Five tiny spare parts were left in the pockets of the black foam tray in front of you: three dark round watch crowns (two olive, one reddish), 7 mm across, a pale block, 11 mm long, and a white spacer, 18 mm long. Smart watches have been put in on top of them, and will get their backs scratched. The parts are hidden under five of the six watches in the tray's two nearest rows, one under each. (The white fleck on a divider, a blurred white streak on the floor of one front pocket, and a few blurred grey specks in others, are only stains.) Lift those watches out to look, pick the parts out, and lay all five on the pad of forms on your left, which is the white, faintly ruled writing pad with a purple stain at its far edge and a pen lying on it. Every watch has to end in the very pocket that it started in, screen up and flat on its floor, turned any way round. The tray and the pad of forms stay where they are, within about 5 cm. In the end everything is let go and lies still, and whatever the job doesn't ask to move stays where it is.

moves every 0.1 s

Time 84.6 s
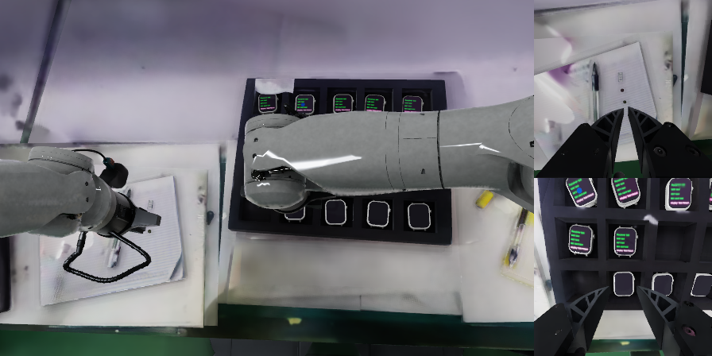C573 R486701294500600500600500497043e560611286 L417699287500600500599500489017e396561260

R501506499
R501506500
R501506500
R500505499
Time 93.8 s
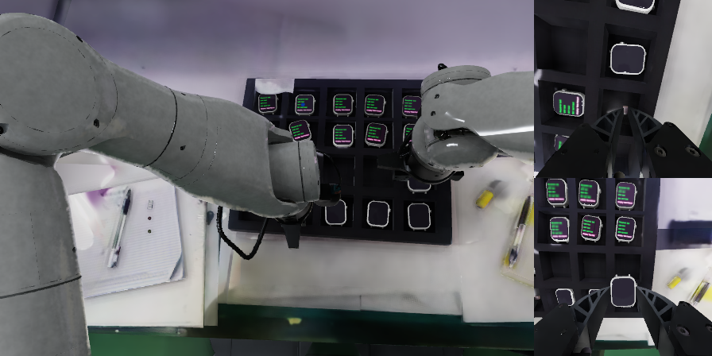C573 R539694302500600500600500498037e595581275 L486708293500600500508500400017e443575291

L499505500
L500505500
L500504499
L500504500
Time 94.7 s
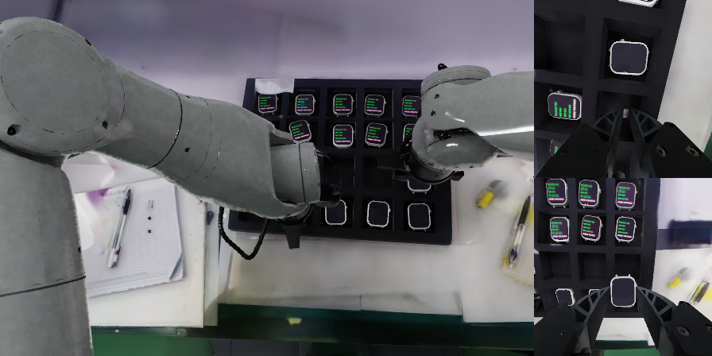C573 R539694302500600500600500498037e595581275 L486710293500600500508500400017e444577291

L499501499500500499489
L499501499500500500489
L499500499500500500495
L499499501
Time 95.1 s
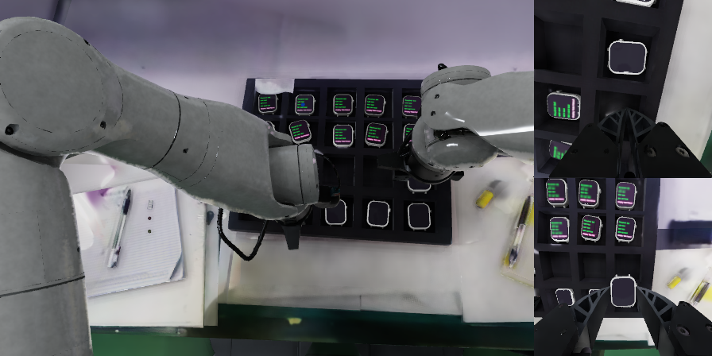C573 R539694302500600500600500498037e595581275 L486710292500600500507500400007e443576291

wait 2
L500494501
L500488500
L500484500
L500483501
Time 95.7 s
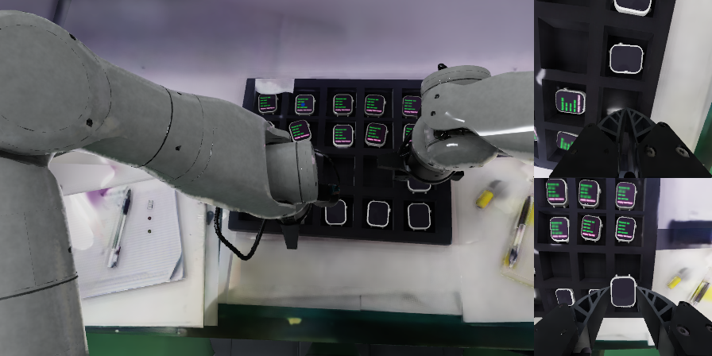C573 R539694302500600500600500498037e595581275 L486706292500600500507500400007e442573291

L500484501
L501484501
L501484501
L501487501
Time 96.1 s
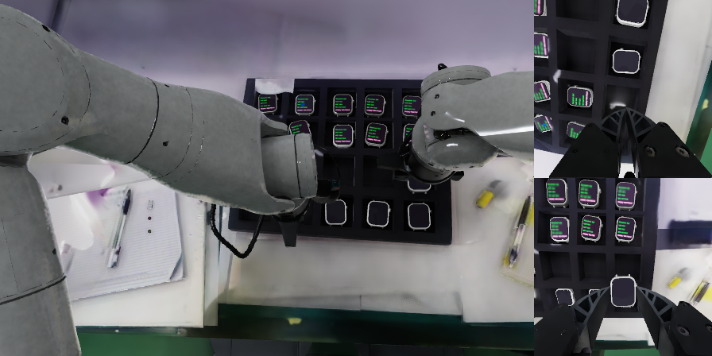C573 R539694302500600500600500498037e595581275 L486700292500600500507500400007e441568289

L500493501
L500497500
hold
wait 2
L493499503500497501500e496498499
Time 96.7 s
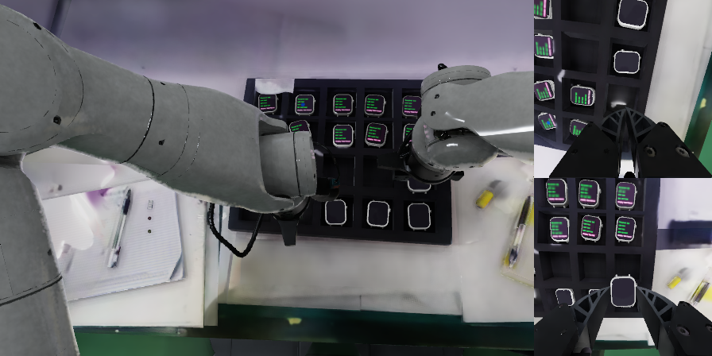C573 R539694302500600500600500498037e595581275 L486698293500600500508500400007e439566288

L472498510501488501500e484493495
L443497519502477502500e468487489
L419494521503468503500e454483481
L406492515504460502500e445482473
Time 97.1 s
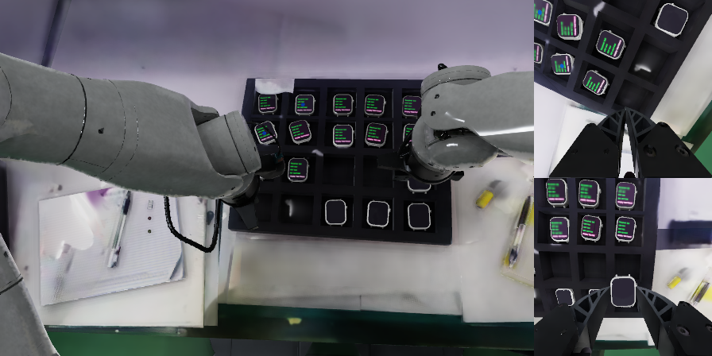C573 R539694302500600500600500498037e595581275 L466698298497600502535503407007e429563285

L402492502503455501500e440484464
L408495486502453499500e441489458
L423500473502453497500e445495455
L440504462500456497500e451501455
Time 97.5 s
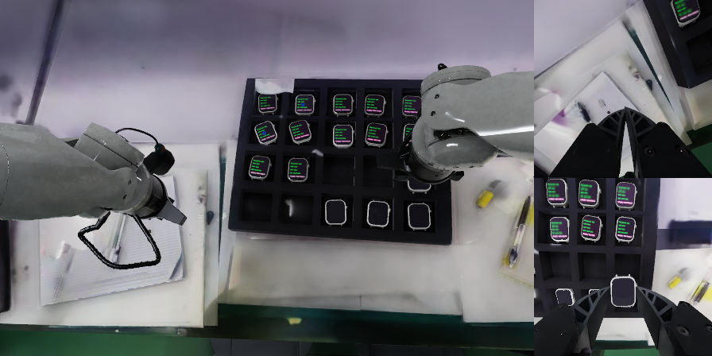C573 R539694302500600500600500498037e595581275 L426696292496600502589504455007e404558268

L459507460499463496500e460506459
L477508466499472496500e471508467
L489506479499483498500e483506480
L497502492500493499500e493503492
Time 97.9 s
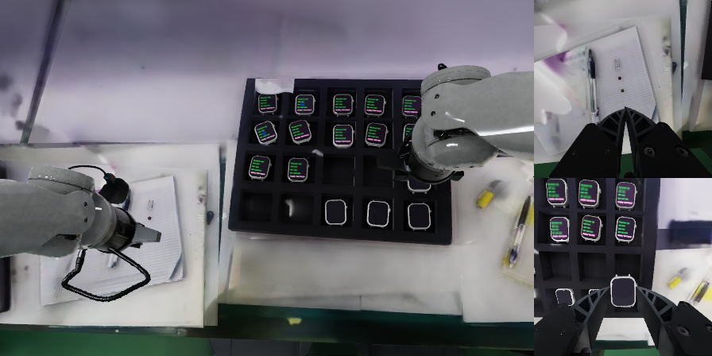C573 R539694302500600500600500498037e595581275 L417699280500600500599500487007e394561257

hold
hold
hold
hold
R495501502501500499500e495502504
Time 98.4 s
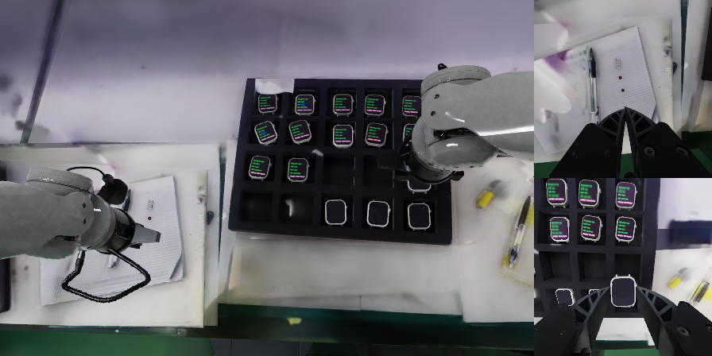C573 R539694302500600501600500498037e593582276 L417699280500600500599500488007e393561256

R480505507504499497500e482506513
R458508510507498496500e464514523
R435510505509497497500e450521528
R417510494509498499500e439527526
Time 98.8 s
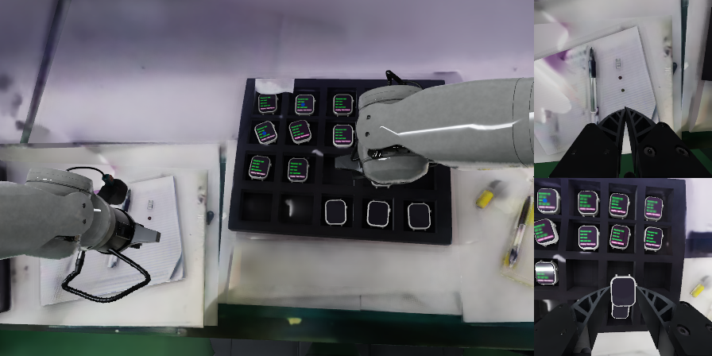C573 R520698306505599512600495498037e580587284 L417699280500600500599500488007e393561256

R409507481507499501500e435530520
R412503470505500503500e439530512
R427500467502500504500e450524505
R454499476500500503500e468515501
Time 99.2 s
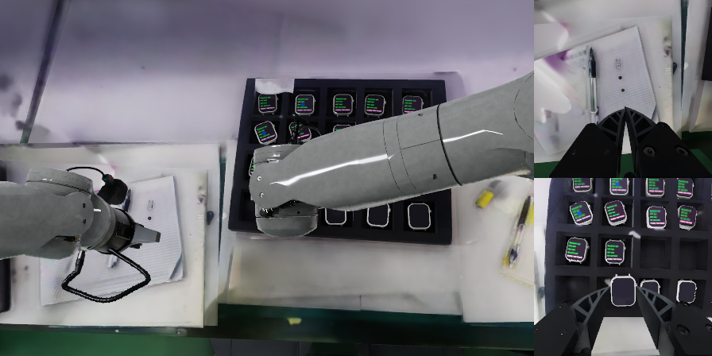C573 R489699295502598518600498498037e559597289 L417699280500600500599500488007e393561256

R481499490e487506500
R496500498
hold
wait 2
R502503501 L500506500
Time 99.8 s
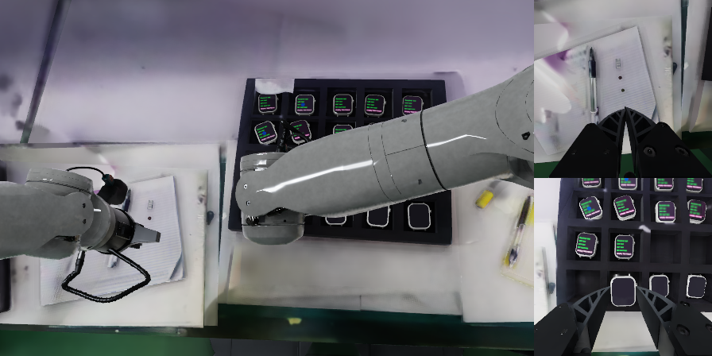C573 R486699294502598518600499497037e556599289 L417699280500600500599500488007e393561256

R504506502 L500512500
R505506502 L499512500
R504508501e508515497 L499509499
R501511501e506518496 L499506500
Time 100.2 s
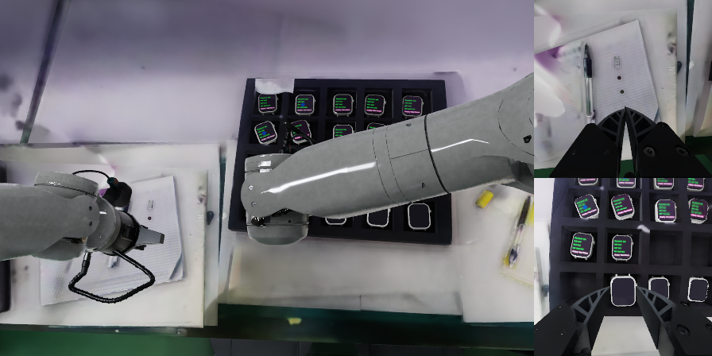C573 R487702294502598518600499498037e557602288 L418703280500600500599500489007e393564258

R500512499 L499505501
R500509501 L499505501
R500508500 L499505501
R501508500 L498504501
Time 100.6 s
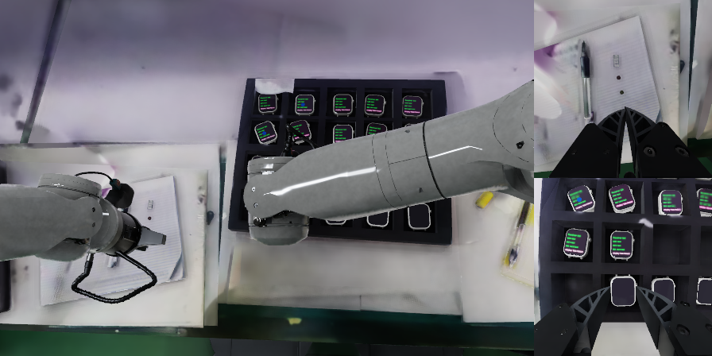C573 R487705294502598518600499497037e557605288 L417705280500600500599500489007e393566259

R501508500 L498503501
R500507500 L499503501
R500506500e502508498 L500503501
R500506500e503508498 L500503502
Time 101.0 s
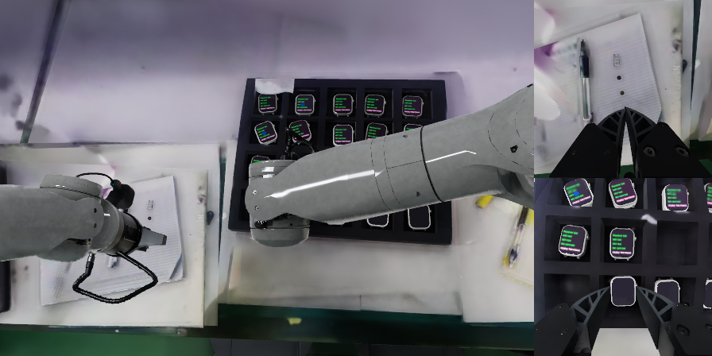C573 R487708294502598518600499497037e557607287 L417706280500600500599500489007e393567259

R501505500 L499502502
R501502501 L499503501
L499504501
L499504501
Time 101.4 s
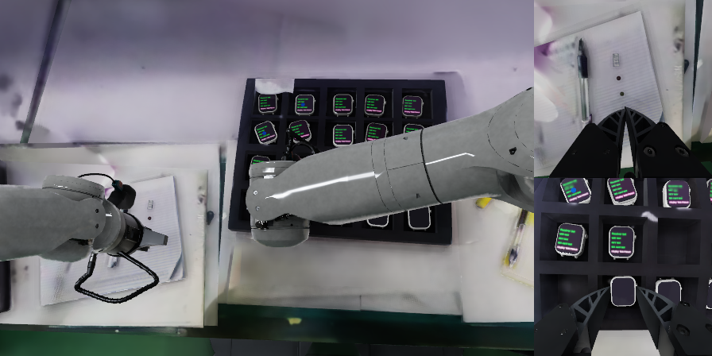C573 R487708294502598518600499497037e557609287 L417707280500600500599500489007e393568260

L499504501
L499504501
L499504501
L499504501
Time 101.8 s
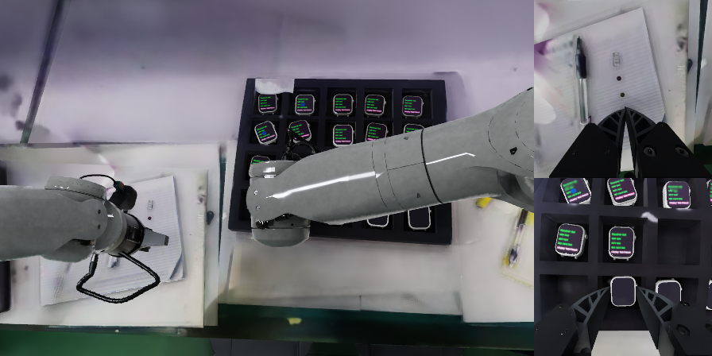C573 R488708294502598518600499497037e557609287 L417709280500600500599500489007e393569261

L499504501
L500505501
L500504501
L499502501
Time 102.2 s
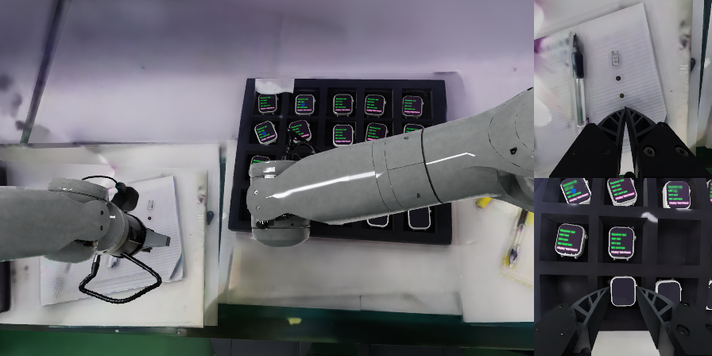C573 R488708294502598518600499497037e557609287 L417710280500600500599500489007e393570261

L499501502
hold
hold
hold
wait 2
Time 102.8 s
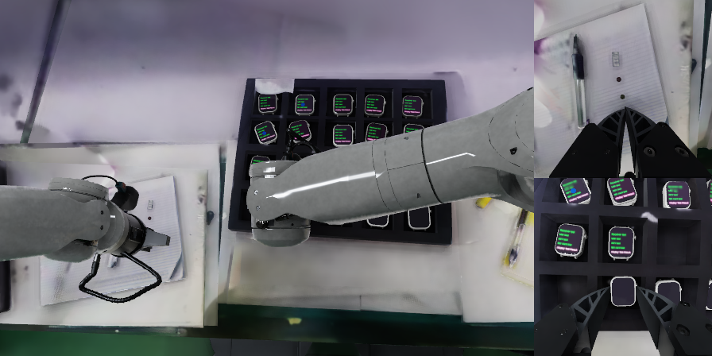C573 R488709294502598518600499497037e557609287 L417710280500600500599500489007e393570261

R500500500500500500514 L500500500500500500511
R500500500500500500506 L500500500500500500511
R500494500 L500494500500500500507
R501489500 L500488500
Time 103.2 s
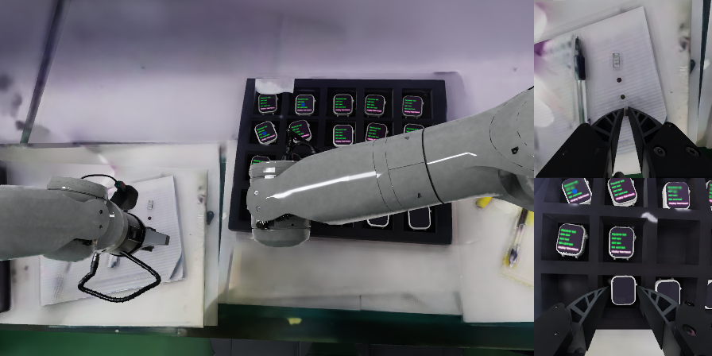C573 R488707294502598518600499498043e557608287 L417709280500600500599500488017e393569261

R500486500 L500484500
R499485501 L500484500
R499485501 L500484500
R498485501 L500485499
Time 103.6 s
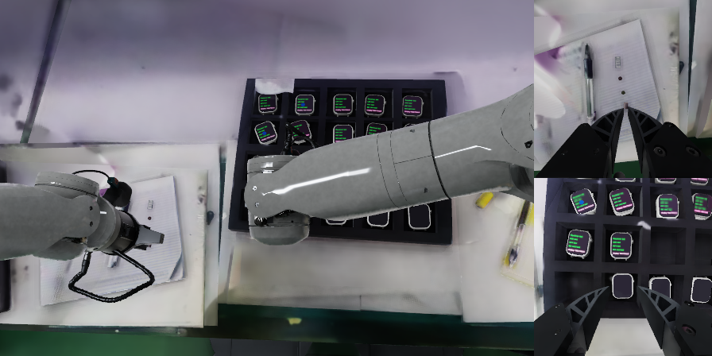C573 R488702294502598518600499498043e558605288 L417703280500600500599500488017e393564258

R499485501 L501484500
R499489501 L501488500
R499494501 L501494500
R499497500 L500498498
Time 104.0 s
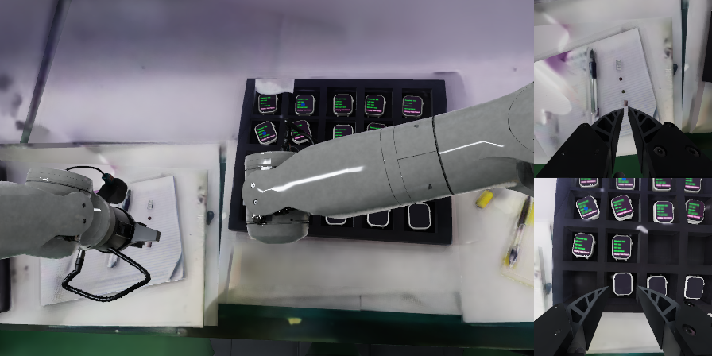C573 R488699294502598518600499498043e559604288 L417699281500600501599500488017e393561256

R499498501 L501499498
hold
L501500498
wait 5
R500500505e501501500
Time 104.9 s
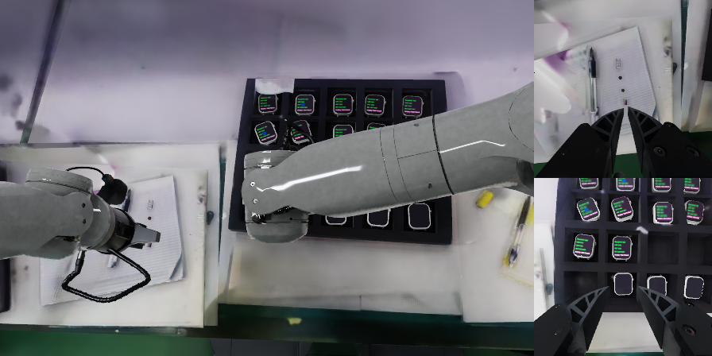C573 R487698295502598518600499497043e559604288 L417699280500600500599500488017e393561256

R499501516497500500500e500503499
R500502529493501499500e499505499
R501501538491502500500e497506499
R502500538490502501500e497506499
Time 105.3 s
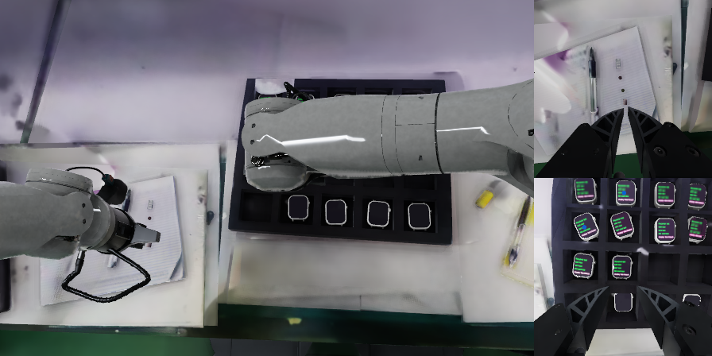C573 R488699306502600507600498497043e559605288 L417699280500600500599500488017e393561256

R503499531491503502500e497506499
R502499519494502502500e499504499
R501500507e500502499
hold
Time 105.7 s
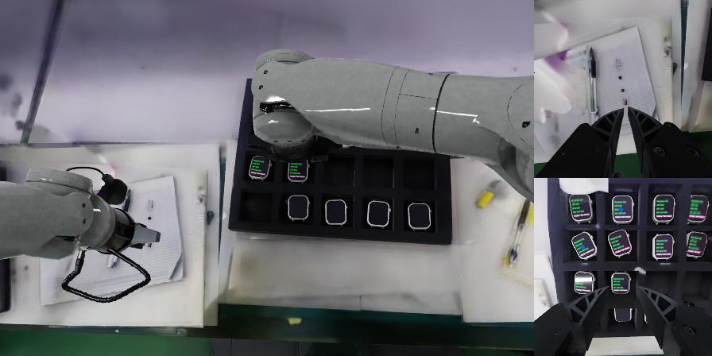C573 R489698313500600500600500495043e558606287 L417699280500600500599500488017e393561256

R499501498
R499501499
R499501498
hold
